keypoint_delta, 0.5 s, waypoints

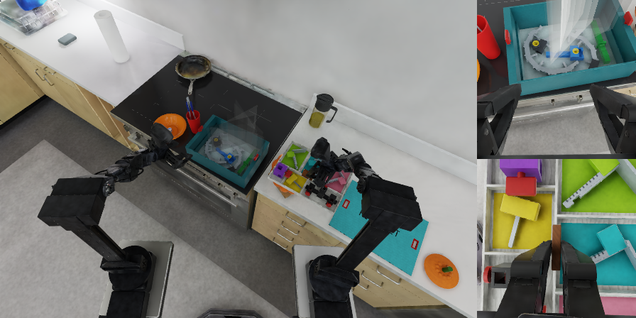R 284 891 465, -45 85 27, 55 2 84, 9. L -207 831 536, 54 60 59, 74 0 -67, 78. Camera 1082, 1 86 51, 100 -1 0

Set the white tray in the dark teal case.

R327494601504499511494498496 L500500500500500500500500500
